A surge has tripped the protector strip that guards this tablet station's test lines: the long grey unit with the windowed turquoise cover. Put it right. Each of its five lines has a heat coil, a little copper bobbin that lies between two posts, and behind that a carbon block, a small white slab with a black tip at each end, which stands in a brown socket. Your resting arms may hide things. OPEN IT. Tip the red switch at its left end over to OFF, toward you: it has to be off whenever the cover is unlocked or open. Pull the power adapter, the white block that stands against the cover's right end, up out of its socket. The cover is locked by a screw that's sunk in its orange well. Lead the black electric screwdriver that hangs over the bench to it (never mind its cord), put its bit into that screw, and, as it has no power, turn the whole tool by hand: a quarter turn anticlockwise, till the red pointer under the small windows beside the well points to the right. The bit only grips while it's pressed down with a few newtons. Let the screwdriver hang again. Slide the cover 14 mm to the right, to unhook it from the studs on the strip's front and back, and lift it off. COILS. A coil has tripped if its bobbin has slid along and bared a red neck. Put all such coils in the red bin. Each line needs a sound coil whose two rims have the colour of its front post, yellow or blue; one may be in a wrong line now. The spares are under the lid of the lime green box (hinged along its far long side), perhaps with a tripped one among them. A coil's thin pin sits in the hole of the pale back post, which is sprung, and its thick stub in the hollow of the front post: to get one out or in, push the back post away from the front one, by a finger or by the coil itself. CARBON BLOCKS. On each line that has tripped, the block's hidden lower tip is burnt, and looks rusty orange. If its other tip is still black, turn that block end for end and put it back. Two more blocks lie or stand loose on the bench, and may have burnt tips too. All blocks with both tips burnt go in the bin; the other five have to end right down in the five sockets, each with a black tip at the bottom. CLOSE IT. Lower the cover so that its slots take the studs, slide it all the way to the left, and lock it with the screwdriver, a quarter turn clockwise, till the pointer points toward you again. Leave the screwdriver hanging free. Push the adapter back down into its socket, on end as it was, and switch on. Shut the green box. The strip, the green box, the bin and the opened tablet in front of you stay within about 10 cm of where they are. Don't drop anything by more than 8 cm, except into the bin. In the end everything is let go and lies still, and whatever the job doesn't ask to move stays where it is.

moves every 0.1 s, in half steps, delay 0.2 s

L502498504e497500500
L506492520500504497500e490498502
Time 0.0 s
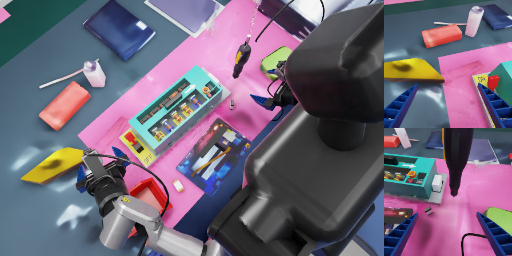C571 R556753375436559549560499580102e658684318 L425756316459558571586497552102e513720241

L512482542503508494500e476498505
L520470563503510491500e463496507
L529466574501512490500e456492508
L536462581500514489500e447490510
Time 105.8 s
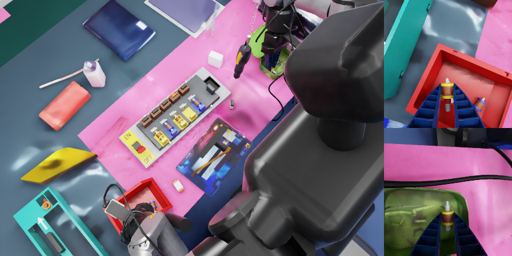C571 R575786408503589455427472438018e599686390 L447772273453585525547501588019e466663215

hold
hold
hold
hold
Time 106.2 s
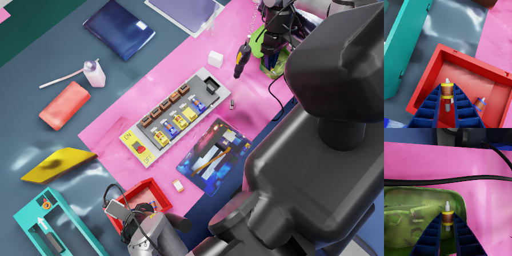C571 R574786408503589455428471437018e599686390 L447772273453585525547501588019e466663215

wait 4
R499474504 L500500500500500500518
R500448508 L500500500500500500518
R490428513500492506490 L506472497500500500515
R486422512500484508490 L513444493
R465432508501464520490 L529438508496508499507
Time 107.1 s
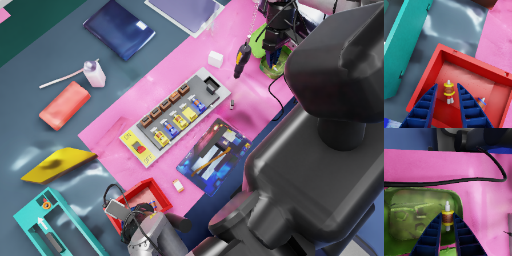C571 R574779409504589455428471437018e604683392 L447772273453585525547500588034e465662215

R449446507504446528490 L546446527491516497507
R439456503502438532490 L570474557486528498500
R441458504502436532490 L583500575483538498500
R439462506504436531490 L597512586486542495500
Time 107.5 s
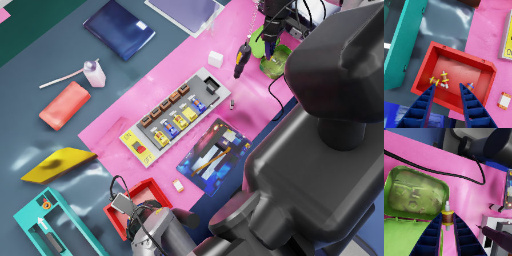C571 R568767410504590456454463419018e606678394 L455762275456587523555505584041e465658215

R439466506504436531490 L594512581487540493500
R439468506502436530490 L595530571491540492500
R442470506502436530490e456478508 L594544564494538492500
R441470504502436530490e455476507 L570558533494528497500
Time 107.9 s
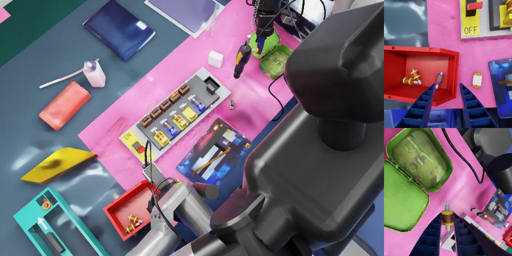C571 R557760411503592460504460408018e601675396 L475765290467591525577511563042e462673225

R444472507505436527490 L546562516499520501500
R441472502504436525490 L520542499499510501500
R439474497502436527490 L508514497
R439474495502436524490
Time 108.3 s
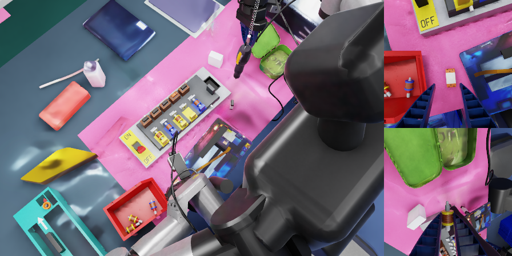C571 R546754412503593463553468422018e592672397 L488775297473592528587511547042e465686233

R440476490502434524490
R436478483502434524490
R437480479503434523490
R434482465502432521490
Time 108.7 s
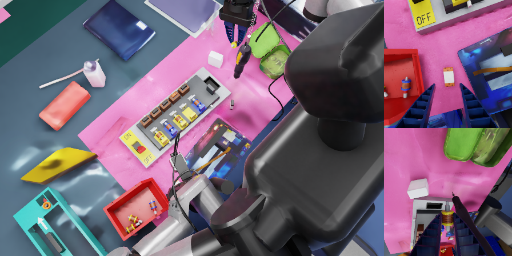C571 R535749411503594466588481456018e581670395 L488776297474592528588511547042e465687233

R432486458503432520490
R430494443503432520490e456486486
R427500428505432518490e458488483
R434514416506434514490
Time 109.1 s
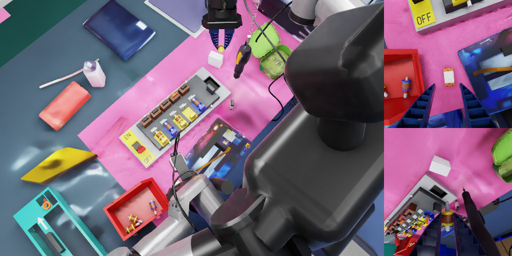C571 R524747406504595469600494496018e573668393 L488776297474592528588511547042e465687233

R431522399506440514490
R438536391506452511490
R445542390506460511490
R456552392507470510490
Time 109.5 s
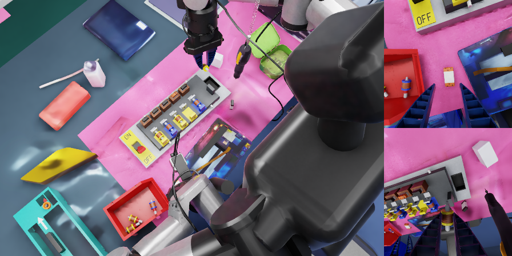C571 R511750389506597475592504540018e565668389 L488776297474592528588511547042e465687233

R463560391509476508490
R472554407506482505490
R479542423504486504490
R489522462503494503490
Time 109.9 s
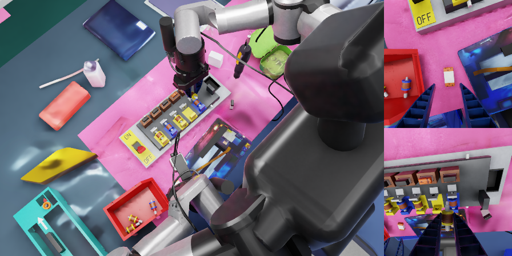C571 R500761366503599483579507560018e559675382 L488776297474592528588511547042e465687233

R497506480
hold
hold
hold
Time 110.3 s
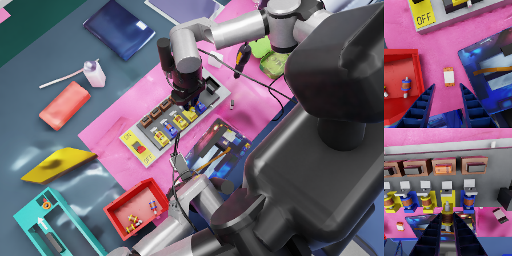C571 R498765359503599485577508564018e557678379 L488776297474592528588511547042e465687233

hold
R499508499
R499514499
R499518499
R499518499
R499518499
R500518497
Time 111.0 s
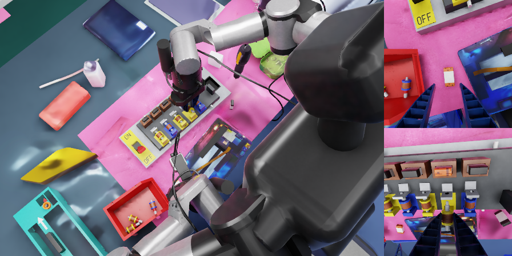C571 R498767359502599485577508563018e557678378 L488776297474592528588511547042e465687233

R497514500501498501490
R496510504504498504490
R495506506506498505490
R495506506504500504490
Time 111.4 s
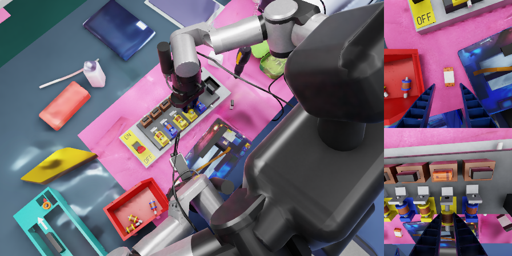C571 R497770360502599486577508564018e556680377 L488776297474592528588511547042e465687233

R492508509513500512490
R490508510522500521490
R492508509520496519490
R490506510517496516490
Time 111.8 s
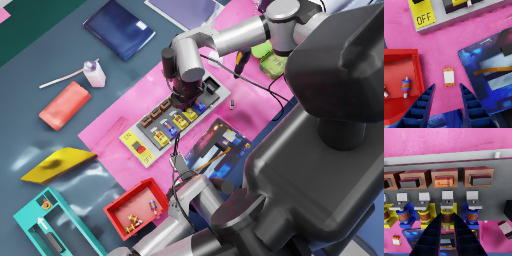C571 R495772361494600494577508564018e559680378 L488776297474592528588511547042e465687233

R493508507520500519490
R499508501523500522490
R503508497523496522490
R503508497525496521490
